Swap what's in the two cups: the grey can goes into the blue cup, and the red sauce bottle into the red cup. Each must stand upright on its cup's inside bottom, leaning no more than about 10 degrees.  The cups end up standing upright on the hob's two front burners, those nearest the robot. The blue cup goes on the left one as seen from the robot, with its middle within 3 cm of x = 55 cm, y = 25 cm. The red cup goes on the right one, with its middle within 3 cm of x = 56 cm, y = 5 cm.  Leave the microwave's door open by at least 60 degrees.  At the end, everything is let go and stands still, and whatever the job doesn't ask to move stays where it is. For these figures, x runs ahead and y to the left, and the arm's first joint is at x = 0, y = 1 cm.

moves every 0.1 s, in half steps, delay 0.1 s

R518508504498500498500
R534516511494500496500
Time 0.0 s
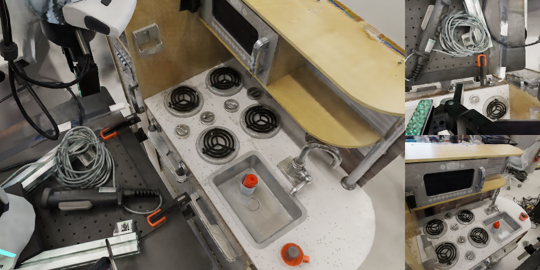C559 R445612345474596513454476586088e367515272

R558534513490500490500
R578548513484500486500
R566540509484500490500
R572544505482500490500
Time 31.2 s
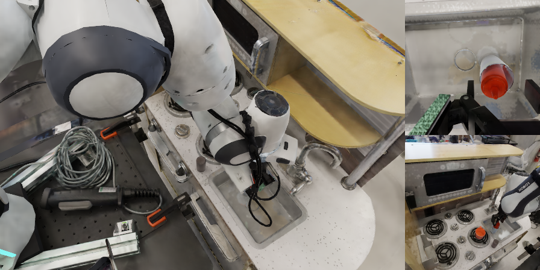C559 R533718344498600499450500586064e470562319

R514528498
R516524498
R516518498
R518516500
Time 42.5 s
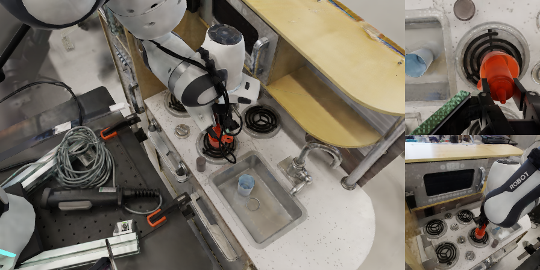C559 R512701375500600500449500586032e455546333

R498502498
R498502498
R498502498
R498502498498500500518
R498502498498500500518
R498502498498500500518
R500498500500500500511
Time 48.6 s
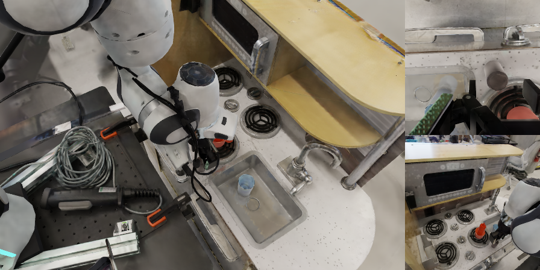C559 R499708354499600500449500586060e456544329

R502532502
R504532502
R506526504
R506520504
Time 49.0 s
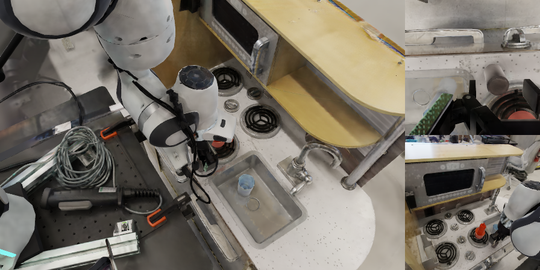C559 R498710354499600500448500586060e457546329

R508516504
R506512504
R506512504
R506512502
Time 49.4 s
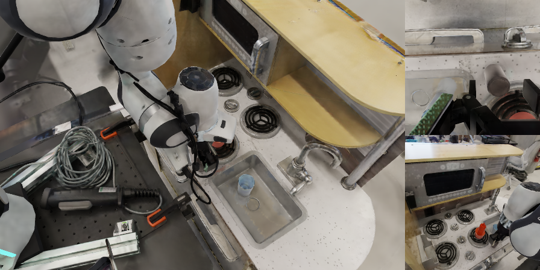C559 R498711355499600500448500586060e458547329

R504510502
R502506500
hold
hold
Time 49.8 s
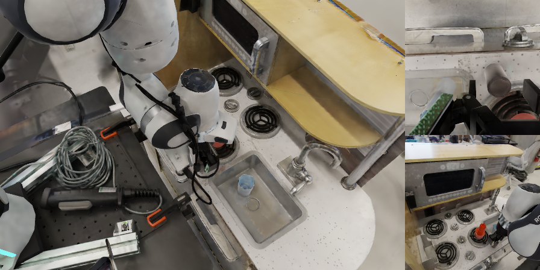C559 R499712355499600500448500586060e458548330

hold
R500496498
R500496498
R500496498
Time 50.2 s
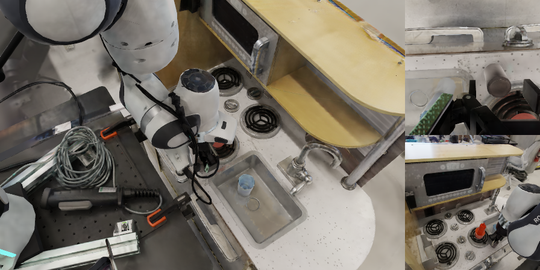C559 R499712355499600500449500586060e458548330

R500496498
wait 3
R498496500500500500460
R498496500500500500460
R498496500500502500460
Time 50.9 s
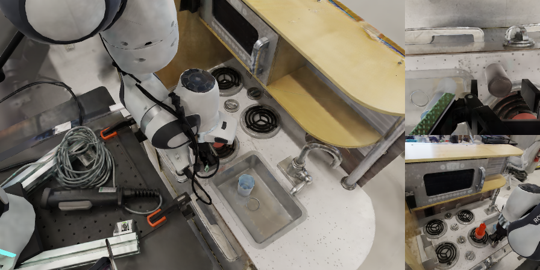C559 R499712355500600500449500586051e458548330

R498496500500502500460
R498498498500500500463
R498498498500500500472
R498498498500500500472
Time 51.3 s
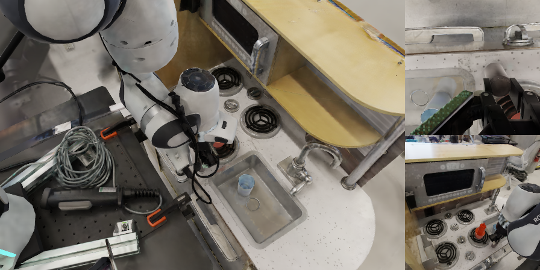C559 R499712355500600500449500586027e458548330

R496498498500500500472
hold
hold
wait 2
R494488496
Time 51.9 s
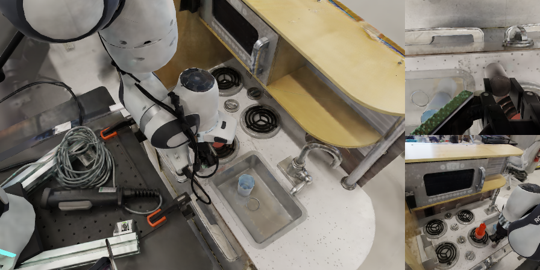C559 R499712355500600500449500586027e458548330

R490476490
R508456492500498500490
R530438495500496500490
R558440489500490500490
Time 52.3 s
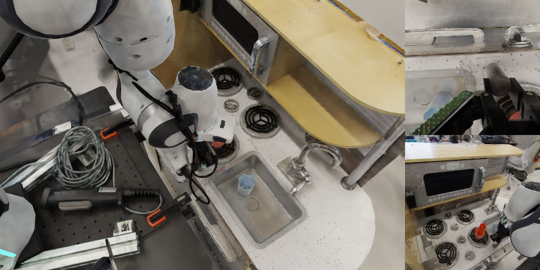C559 R500708354501600500450500586027e456545328

R574448479498486502490
R577462473498484504490
R587480472498482504490
R593492474500480504490
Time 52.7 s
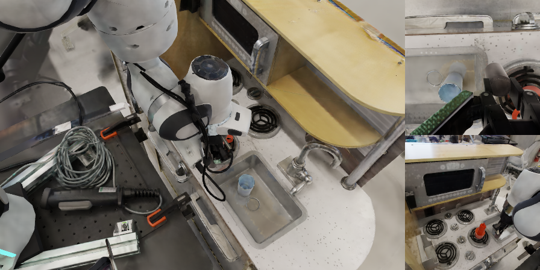C559 R510700351502600500447501585027e456541324

R592500478500480506490
R596512478500480506490
R596524480500480504490
R592532484500480504490
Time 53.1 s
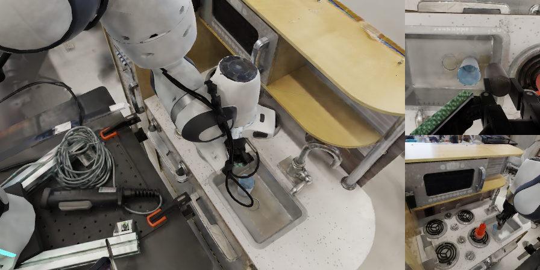C559 R522697347502600500442501581027e459542319

R568536491500484504490
R556544495500486504490
R546548497500488504490
R540548499500490504490
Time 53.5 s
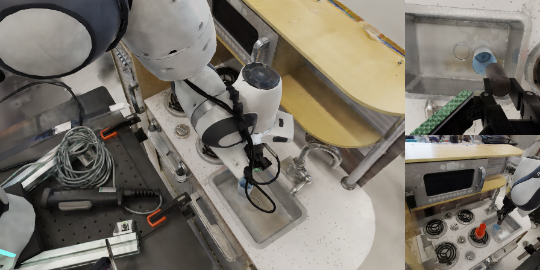C559 R529699346501600500439501579027e462545317

R538546497500490504490
R534542497500490504490
R526538496500490504490
R518538498500492504490
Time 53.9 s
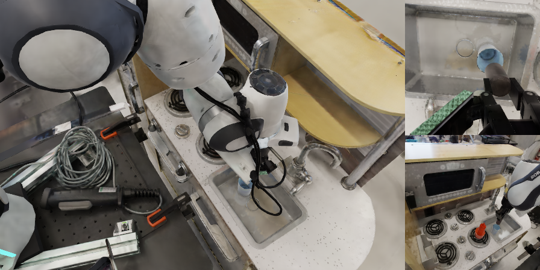C559 R533704345501600500437501578027e465550318

R514538498500492504490
R510538500500492504490
R512534500500492502490
R512528500502494502490
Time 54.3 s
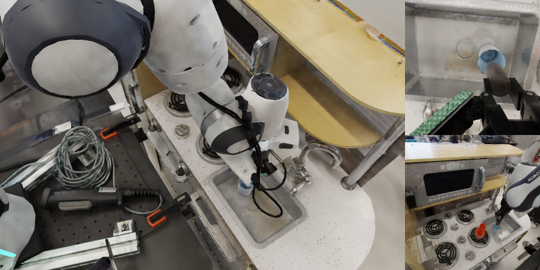C559 R533706345501600499437501578027e466552318

R514522500502494502490
R514520500502494502490
R516518500502494502490
R514518500502494502490
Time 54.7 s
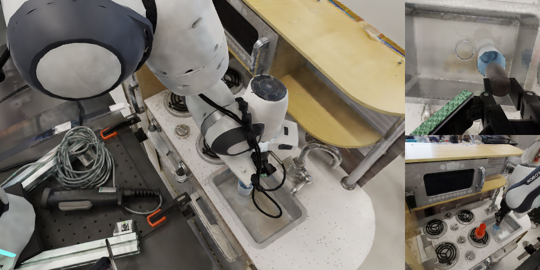C559 R533707346500600500437501578027e466553318

R512516498500494502490
R508514496
R504508498
hold
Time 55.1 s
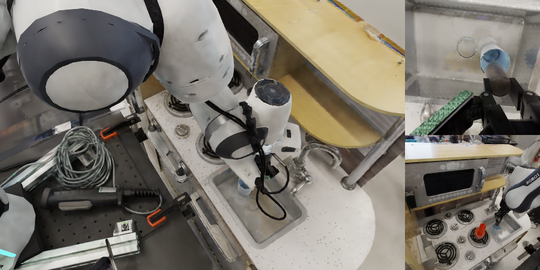C559 R534710345500600500435500576027e468555316

R498496502
R496494502
R496494500
R496496498
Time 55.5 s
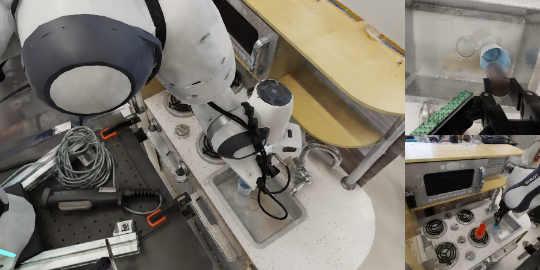C559 R534710346499600500435500576027e468556316

R496496498
R496496498
R496496498
R496496498
R496496498
R492506496
R488516494
R488530494
R490544494
R496540496
R502544498
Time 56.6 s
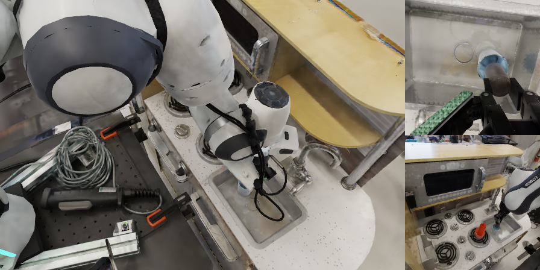C559 R531713345497600499435499576027e469557317

R510544500
R514542502502500494490
R518536504502500494490
R518536504502500494490
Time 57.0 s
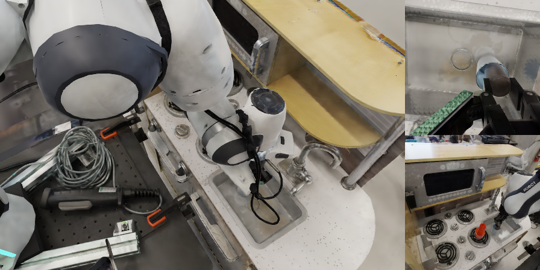C559 R530716344497600499435499576027e470560317

R520534504502500494490
R520536502502500494490
R520536502502500494490
R516532502502500494490
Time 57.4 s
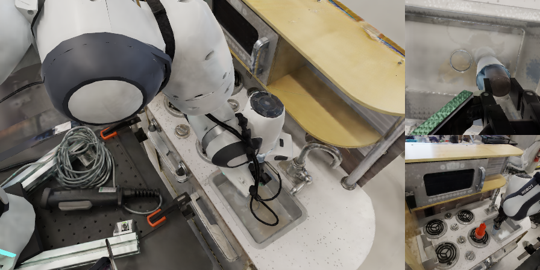C559 R530719344497600499435499576027e470562317

R514526502502500494490
R514520502500500494490
R514518500500500494490
R516516502500500494490
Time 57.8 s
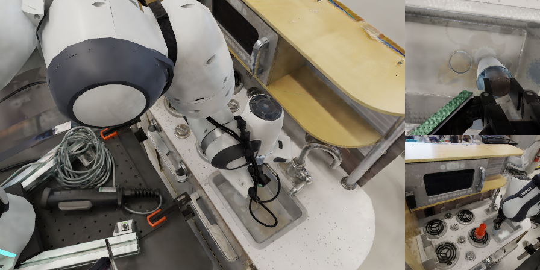C559 R530720344497600499435499576027e471563317

R516516502502500494490
R516516502502502494490
R516516502
R512516502
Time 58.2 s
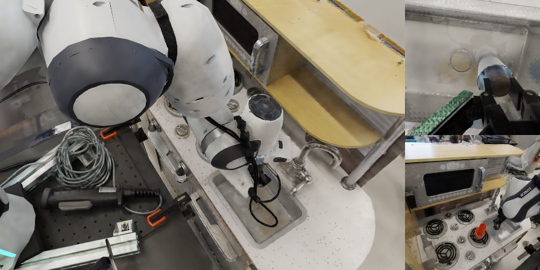C559 R531721344499600500435499576027e471564318

R508512502
R506506502
hold
hold
